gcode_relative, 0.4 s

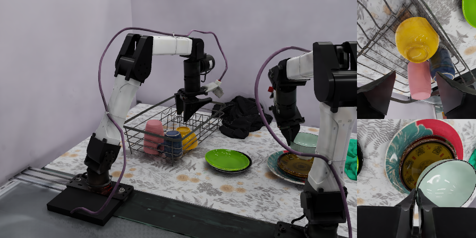R 313 -199 123, 42 -7 -91, 32 -92 22, 4. L 352 171 139, 1 -4 -100, -76 -65 2, 72. Camera -684 -224 579, 86 35 -38, 37 -93 0

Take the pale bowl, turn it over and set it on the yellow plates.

T1 G91 G1 X-0.9 Y0.4 Z-0.2 A0.0 B0.0 C0.0 S0.0
T2 G91 G1 X0.0 Y-0.4 Z0.1 A-0.1 B0.0 C0.0 S71.9
